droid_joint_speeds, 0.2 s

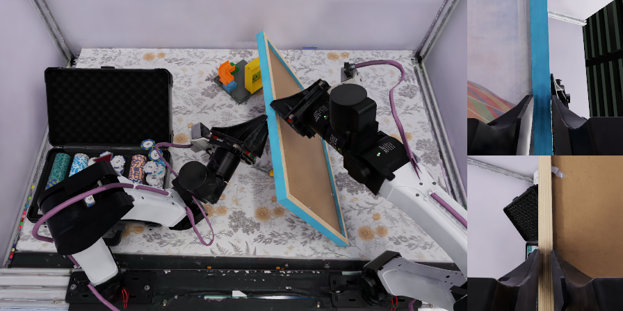R joints 33 63 58 -12 4 63, 306 -78 307, 84 47 -29, 1 -54 -84, 15. L joints -56 97 35 81 -25 -105, 280 -42 283, 82 -48 30, -5 48 88, 20. Camera -186 -5 929, 51 3 -86, 2 -100 -2

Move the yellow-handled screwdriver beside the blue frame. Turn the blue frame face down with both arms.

[-0.02, -0.02, -0.03, 0.01, -0.02, 0.02, 1.00, -0.01, -0.03, 0.04, -0.06, 0.02, 0.03, 0.57]
